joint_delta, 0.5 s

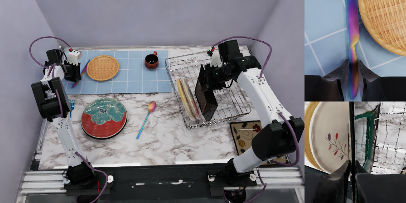R joints 12 89 88 -60 -14 7, 329 -190 211, 39 34 -86, 18 -94 -28, 9. L joints 18 135 103 -22 26 30, 543 434 19, 63 -23 -74, -34 -94 0, 17. Camera -166 43 953, 50 -1 -86, -1 -100 1

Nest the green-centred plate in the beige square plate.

R429406599429383450491 L491402448459436422483
